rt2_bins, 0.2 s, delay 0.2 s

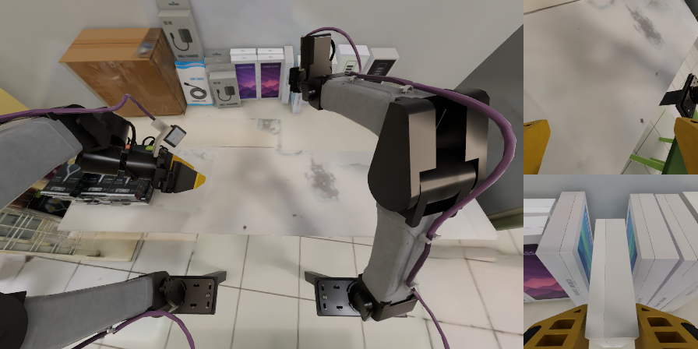R 620 -119 150, 88 -3 -47, -3 -100 1, 27. L 269 175 149, 14 -76 -63, -56 -59 58, 92. Camera 84 3 525, 43 2 -90, 1 -100 -2

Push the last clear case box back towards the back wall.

0 128 128 128 129 128 128 91 128 128 128 128 128 128 0
